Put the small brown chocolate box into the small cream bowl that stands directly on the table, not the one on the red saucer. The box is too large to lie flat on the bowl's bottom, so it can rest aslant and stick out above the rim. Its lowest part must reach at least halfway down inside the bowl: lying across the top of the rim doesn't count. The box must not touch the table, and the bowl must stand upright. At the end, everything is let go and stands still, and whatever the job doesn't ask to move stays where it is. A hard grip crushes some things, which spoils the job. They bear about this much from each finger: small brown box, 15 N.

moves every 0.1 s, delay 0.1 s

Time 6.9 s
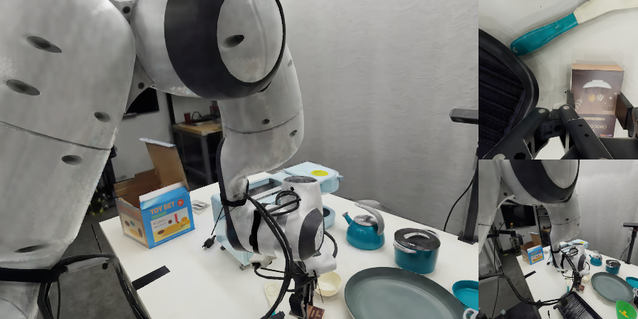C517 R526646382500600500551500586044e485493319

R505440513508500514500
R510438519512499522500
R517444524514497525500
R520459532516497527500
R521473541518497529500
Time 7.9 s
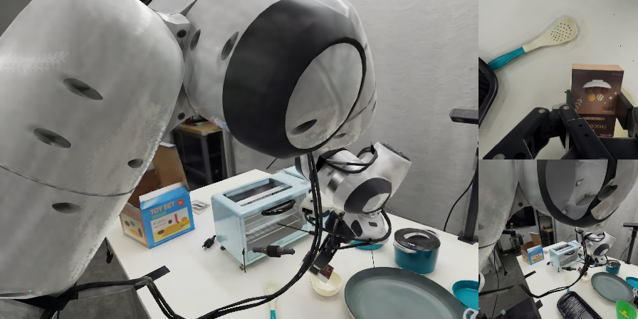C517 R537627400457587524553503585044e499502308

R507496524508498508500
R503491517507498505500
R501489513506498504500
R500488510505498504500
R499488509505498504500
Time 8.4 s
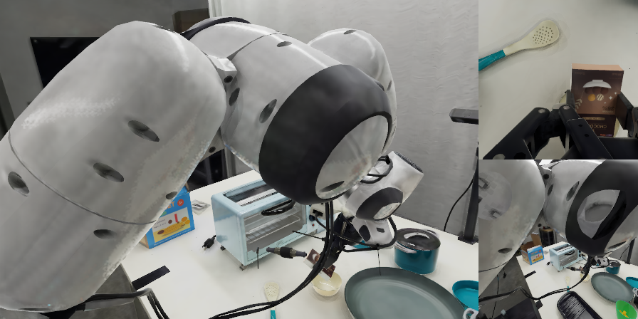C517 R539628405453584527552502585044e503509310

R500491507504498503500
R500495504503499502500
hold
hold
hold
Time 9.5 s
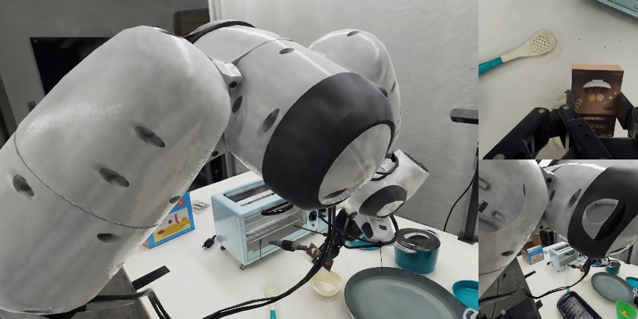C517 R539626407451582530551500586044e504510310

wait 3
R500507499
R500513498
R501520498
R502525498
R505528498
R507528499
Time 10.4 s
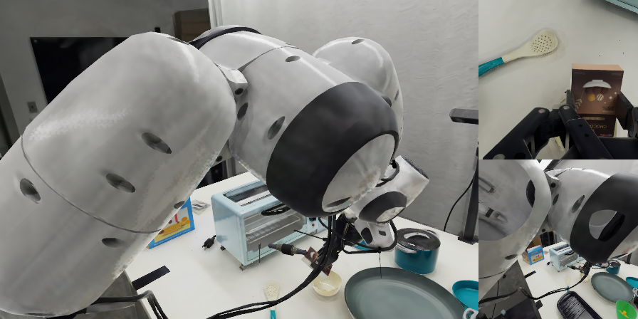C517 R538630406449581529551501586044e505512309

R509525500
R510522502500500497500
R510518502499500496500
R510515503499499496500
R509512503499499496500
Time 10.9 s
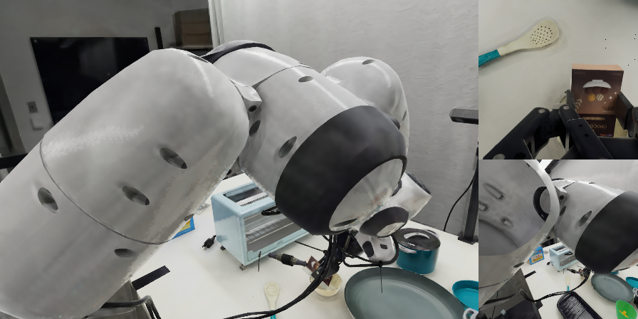C517 R538636405448580530552501585044e507515310

R509510503499499496500
R509509502499499496500
R508508502499499496500
R508508502499499496500
R506508502499499497500
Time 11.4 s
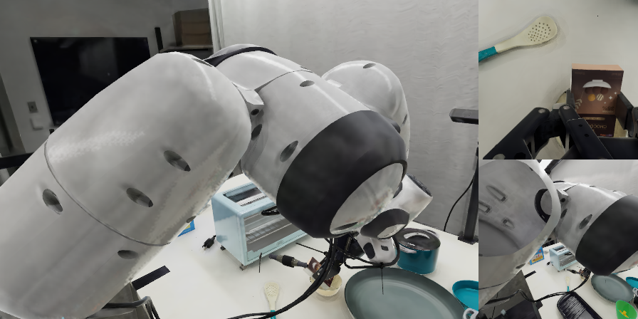C517 R540637405449581530552500586044e507516310

R504506501
R502503501
hold
hold
hold
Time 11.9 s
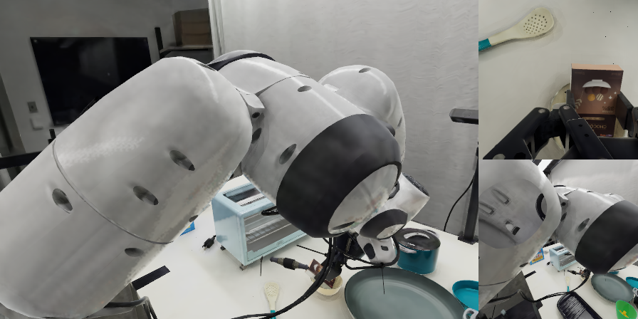C517 R541638406451582529551500586044e507517312

hold
hold
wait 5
R499499499500500500518
R499499499500500500518
R499499499500500500515
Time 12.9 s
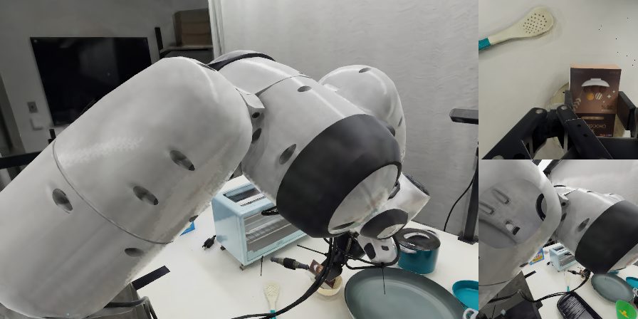C517 R541638406451582529551500586057e507517312

R499499499500500500506
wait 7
R499492499
R500486500
R501473499
R501462497
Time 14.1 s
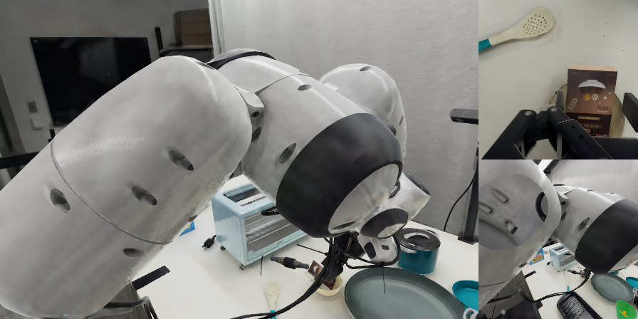C517 R541637406451582530551499586063e507516311

R501452495
R501446494
R500451494
R498458495498502502500
R496473497498503503500
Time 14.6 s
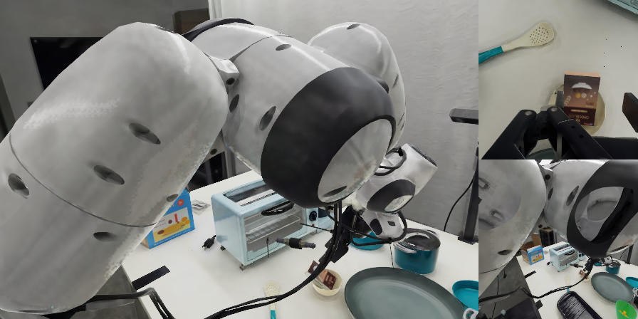C517 R544621405452583529549498587063e503509309

R495485499499503503500
R494493501499503503500
R494496501500503503500
R495496501500503503500
R497495502500503503500
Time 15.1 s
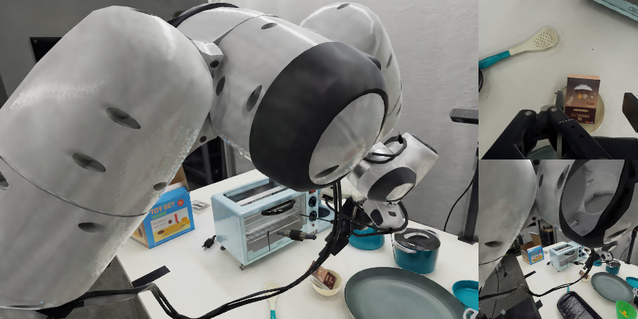C517 R543618404452583529550499587063e502506308

R498495501500502502500
R499496501
R499497500
hold
hold
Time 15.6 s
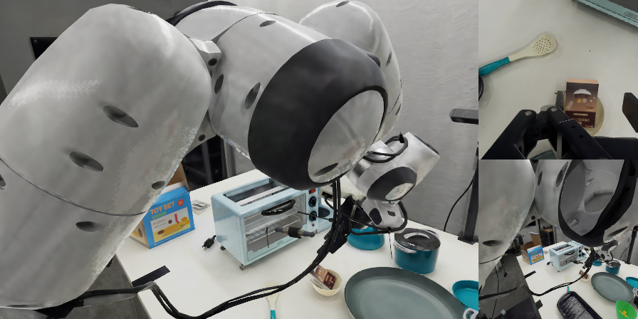C517 R542617405451582530551500586063e501505308

hold
hold
hold
hold
hold
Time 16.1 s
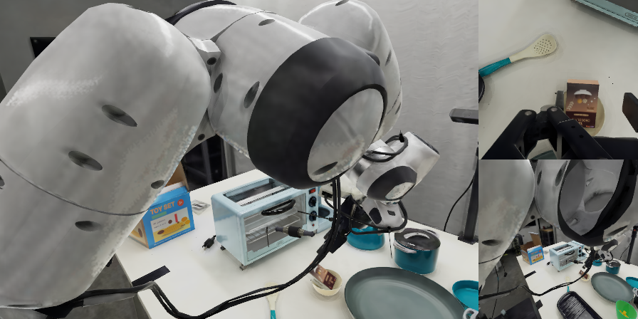C517 R542617404451582530551500586063e501505308

hold
hold
hold
hold
hold
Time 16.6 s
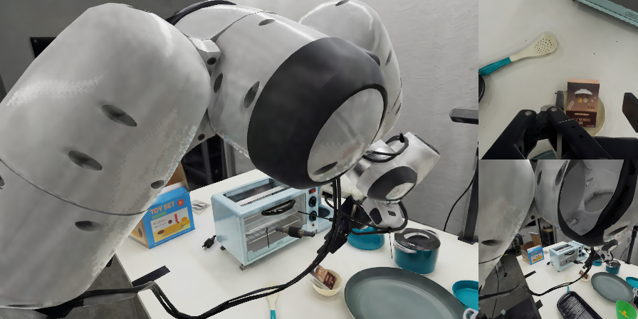C517 R542617404451582530551500586063e501505308

hold
hold
hold
hold
hold
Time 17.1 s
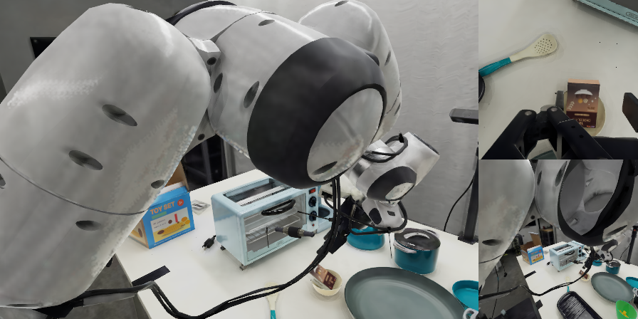C517 R542617404451582529551500586063e501505308

done
